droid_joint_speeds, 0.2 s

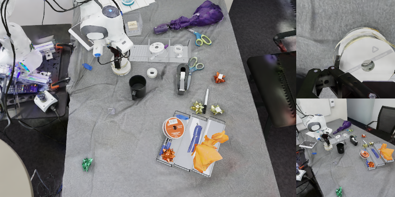R joints -10 19 5 -144 -8 164 5, 460 -29 60, 0 0 -100, 6 100 0, 83. Camera 561 -820 1161, 3 46 -89, 100 -6 0

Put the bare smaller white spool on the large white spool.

[0.00, 0.01, 0.00, 0.01, 0.00, 0.00, 0.00, 0.17]
